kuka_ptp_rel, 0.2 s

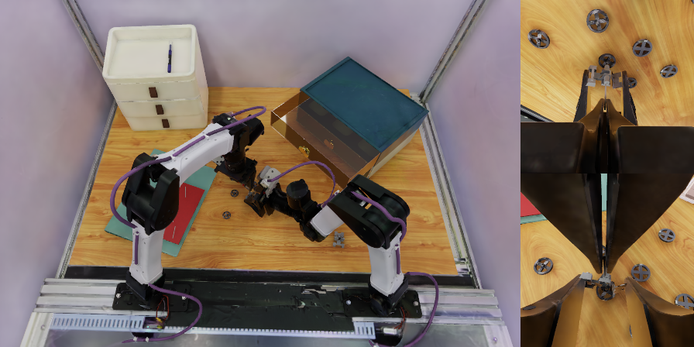R joints 45 114 36 65 -15 -3, 297 49 43, 48 85 -22, 87 -49 0, 45. L joints -34 116 96 -70 -1 -94, 304 60 85, 2 1 -100, 86 -51 1, 0. Camera -164 1 957, 51 2 -86, 3 -100 -1

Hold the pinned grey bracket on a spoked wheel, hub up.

R: PTP_REL {A1 0.26, A2 -0.10, A3 -0.03, A4 -0.04, A5 0.24, A6 0.06}
R: GRIP(38.7)
L: PTP_REL {A1 -0.02, A2 -0.01, A3 -0.05, A4 0.04, A5 0.00, A6 0.01}
L: GRIP(0.0)
